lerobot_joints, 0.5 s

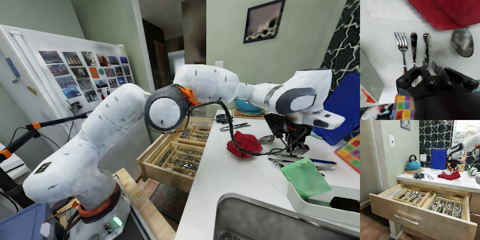R joints -36 52 -8 -53 8 114 28, 628 -525 24, 11 -9 -99, 94 33 7, 28. Camera 42 -438 396, 64 65 -41, 68 -73 -10
{"j1.pos": -35.6, "j2.pos": 52.4, "j3.pos": -8.3, "j4.pos": -53.3, "j5.pos": 7.9, "j6.pos": 114.0, "j7.pos": 27.6, "grip.pos": 32}

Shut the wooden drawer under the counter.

{"j1.pos": -32.1, "j2.pos": 42.7, "j3.pos": -9.7, "j4.pos": -54.1, "j5.pos": 6.0, "j6.pos": 105.1, "j7.pos": 29.1, "grip.pos": 33}
